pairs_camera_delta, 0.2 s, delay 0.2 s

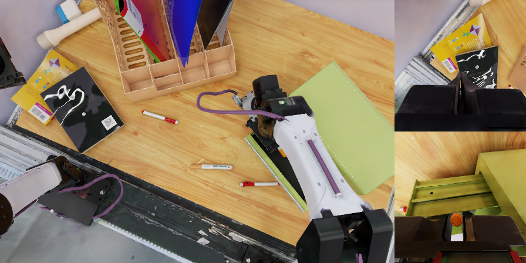R 218 33 710, 19 16 97, 80 -60 -6, 17. L -439 -132 625, -16 -24 96, 93 -36 7, 0. Camera 749, 0 -16 -99

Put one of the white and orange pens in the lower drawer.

R: position x=-5 y=+0 z=-3 rotation rx=+9.4 ry=-4.0 rz=-1.8 grip=-8 | L: position x=+0 y=+0 z=+0 rotation rx=+0.0 ry=+0.0 rz=+0.1
